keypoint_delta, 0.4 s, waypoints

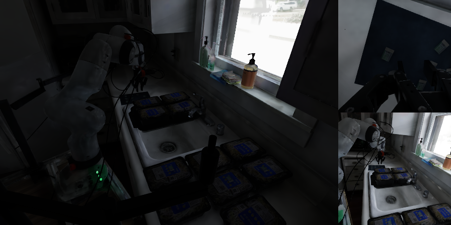R -228 600 1291, -4 100 1, -79 -3 -62, 35. Camera 673, 0 53 85, 100 0 0

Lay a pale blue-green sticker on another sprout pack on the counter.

R469547552511499500504501494
